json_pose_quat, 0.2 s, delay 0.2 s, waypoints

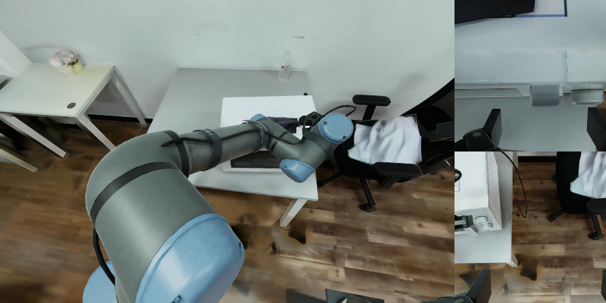R 370 -392 576, 49 -1 -87, -1 -100 1, 87. L 521 -171 257, 38 4 -93, 11 -99 0, 71. Camera 68 3 919, 53 15 -83, 16 -98 -8
{"right": {"position": [0.370, -0.392, 0.576], "rotation": [0.006, 0.967, -0.003, 0.253], "gripper": 0.087}, "left": {"position": [0.521, -0.171, 0.257], "rotation": [0.008, -0.980, -0.053, -0.192], "gripper": 0.071}}

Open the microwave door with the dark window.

{"left": {"position": [0.534, -0.171, 0.231], "rotation": [0.007, -0.980, -0.053, -0.193], "gripper": 0.050}}
